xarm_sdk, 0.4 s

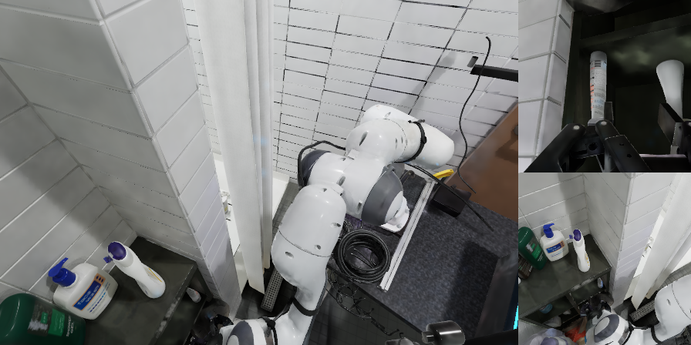R 200 694 -28, 75 -8 -65, 10 100 -1, 45. Camera -18 690 838, 40 -50 -76, -78 -62 0
arm.set_servo_cartesian([200.3, 694.1, -27.8, -179.4, 49.4, 174.8])
arm.set_gripper_position(453)

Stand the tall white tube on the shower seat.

arm.set_servo_cartesian([245.8, 674.7, -66.3, -179.7, 49.4, 165.9])
arm.set_gripper_position(360)
